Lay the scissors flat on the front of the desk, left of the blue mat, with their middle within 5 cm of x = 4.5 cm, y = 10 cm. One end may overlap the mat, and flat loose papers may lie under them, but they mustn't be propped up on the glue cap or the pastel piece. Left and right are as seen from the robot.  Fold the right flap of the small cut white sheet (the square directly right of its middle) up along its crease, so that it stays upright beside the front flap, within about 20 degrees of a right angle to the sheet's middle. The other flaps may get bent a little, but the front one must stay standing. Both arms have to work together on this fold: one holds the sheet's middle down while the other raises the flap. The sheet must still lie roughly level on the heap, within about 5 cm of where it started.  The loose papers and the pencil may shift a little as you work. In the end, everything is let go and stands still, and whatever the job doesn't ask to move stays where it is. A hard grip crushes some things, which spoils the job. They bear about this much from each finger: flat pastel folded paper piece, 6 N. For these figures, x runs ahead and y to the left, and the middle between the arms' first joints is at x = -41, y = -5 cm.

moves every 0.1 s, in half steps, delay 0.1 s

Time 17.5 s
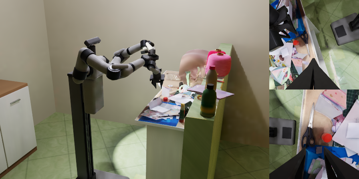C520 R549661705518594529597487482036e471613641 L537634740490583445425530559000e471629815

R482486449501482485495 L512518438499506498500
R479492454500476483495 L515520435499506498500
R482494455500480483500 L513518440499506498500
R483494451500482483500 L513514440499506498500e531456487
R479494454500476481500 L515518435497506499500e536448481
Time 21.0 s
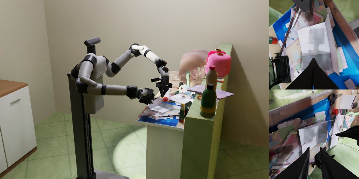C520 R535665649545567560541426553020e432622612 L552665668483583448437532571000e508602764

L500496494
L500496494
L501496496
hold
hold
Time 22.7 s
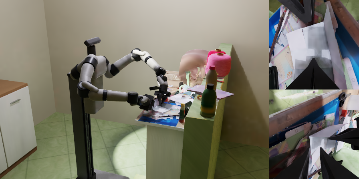C520 R536677651544567560540425553020e433630613 L549679664481581445438534571000e510612761

R502510499 L502518506
R503510501 L499518504
R504510501 L500518506
R504506499 L500512506
L502508506
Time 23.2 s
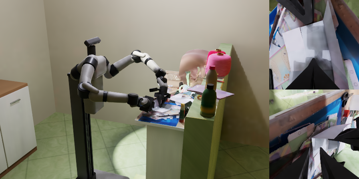C520 R536679651544567560540425553020e433631613 L549681663481581445438534571000e510615761

L501508508
L501508508
L501508508
L501508508
L500506506
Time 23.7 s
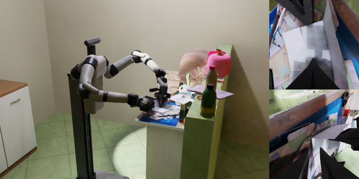C520 R536679651545567560540425553020e434631613 L549681663482582445439534571000e510615761

L499506504
L499504504
L499504503
L501504502
L501504504
L501504504
L501504502
L499504503
L499504503
hold
R503504503 L501508502
R509508507501498502500 L501514502
R511504513 L501512502
R509504518 L499512503
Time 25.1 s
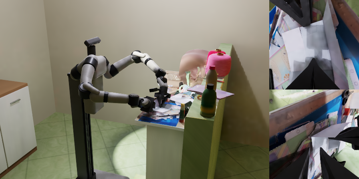C520 R538680651545566560540425552020e435632614 L550681663482582445439534571000e510615761

R506498517 L499512503
R505492513 L499512503
R504484511503498497500 L499512503
R505478513507498495500 L499510503
R505476520511498494500 L497512503
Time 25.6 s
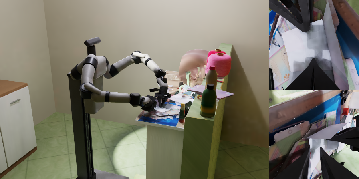C520 R540678653545566560540425552020e436633614 L550681663482582445439534571000e510616761

R508470523514498491500 L499510503
R507472527514498491500 L499510503
R506480530514498491500 L499510503
R504486528511496494500 L499510503
R503486531509494495500 L499510503
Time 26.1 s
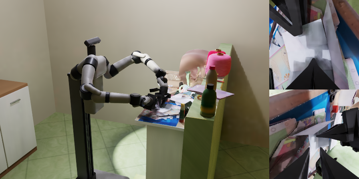C520 R543674655550557565536418544020e437634614 L550681663482582445439534571000e510616761

R504484528508496493500 L499510503
R502488525508496493500 L499510503
R500494523505496496500 L499510503
R501492527505494496500 L499510503
R502490525506496494500 L499510503
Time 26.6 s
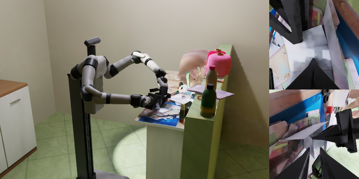C520 R544672658552552568533414540020e437636615 L550681663482582445439534571000e510616761

R503492520506496494500 L499510503
R498498518505496496500 L499510503
R500494519505496496500 L499510503
R497496516 L499510503
R496496514 L499510503
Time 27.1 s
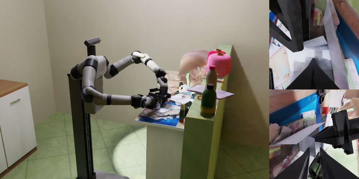C520 R545672660553547570529412537020e438638616 L550681663482582445439534571000e510616761

R495496510 L499510503
R495496510 L499510503
R495496510 L499508503
R495496510 L499510503
R496498508 L499510503
R498498507 L499508503
R498498507 L499508503
R498496505 L499510503
R499498504 L499510503
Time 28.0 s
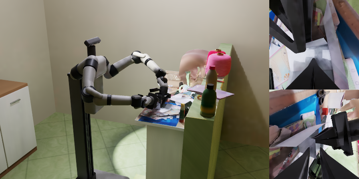C520 R545672660553547571529412537020e438639616 L550681663482582445439534571000e510616761

R499498503 L499510503
L499508503
L499508503
R493492492 L500500500
R485486482 L501490497
R478478468 L506462504
R476472462 L508442510
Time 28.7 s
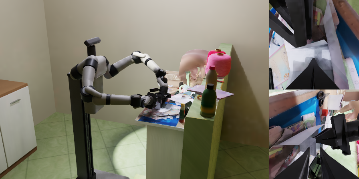C520 R542670658552547571529412537020e436637615 L550681665481583448439531572000e510615762

R481478471 L510438505e495452504
R486480478 L511438502492500496500e494450502
R486482484 L508440497492502496500
R490482482 L504440492490504497500
R492482484 L503452497493502498500
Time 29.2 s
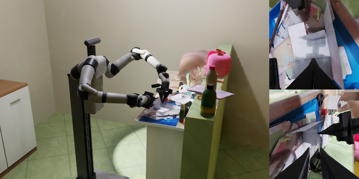C520 R538666652552547571529412537020e432633613 L553674669481584449438530572000e509609763

R493484487 L503456497493502498500
R494488489 L504458494493502498500e496472499
R495488491 L502460493493502498500e495472498
R495488493 L501460491494502496500
R495488493 L493462486493504498500
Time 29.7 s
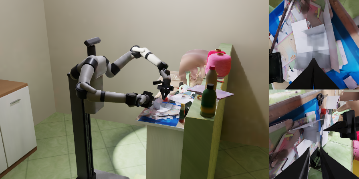C520 R536665650552547571529412537020e431631612 L555670672482584449437530572000e509606764

R495488493 L495464487493504498500
R498488494 L498464488493502498500
R501490496 L500466487492502496500
R501492497 L500468487492502496500
R501494497 L497472486493502498500
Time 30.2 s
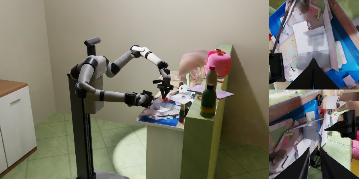C520 R536664649552547571529412537020e430630612 L555669672481584449437530572000e508605764

R501494497 L497472486493502498500
R501494497 L497474486493502498500
L495474487493502498500
L498478488
L498488494
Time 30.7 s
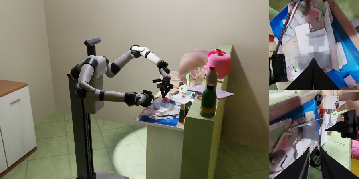C520 R536663649552547571529412537020e430630612 L555666671482583447438532572000e508605764

L499496496
L499498496
hold
hold
hold
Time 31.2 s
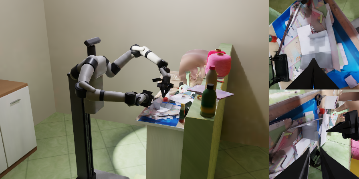C520 R536663649552547571529412537020e430630612 L554666670482582446438533571000e508604765

hold
hold
hold
hold
hold
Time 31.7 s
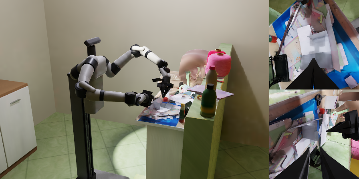C520 R536663649552547571529412537020e430629612 L554666670482582446438533571000e508604765

hold
hold
hold
hold
hold
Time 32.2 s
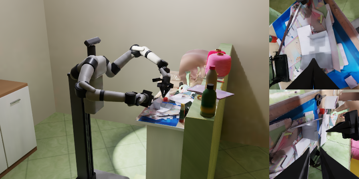C520 R536663649552547571529412537020e430629612 L554666670482582446438533571000e508604765

done
